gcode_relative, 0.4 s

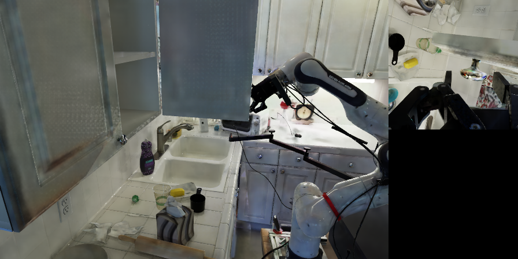R 262 -232 521, 79 17 -59, 58 13 80, 56. Camera 358 871 811, 9 -94 -34, -100 -9 0

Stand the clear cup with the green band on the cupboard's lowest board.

G91 G1 X-27.4 Y-16.4 Z19.9 A0.0 B0.0 C0.0 S56.3
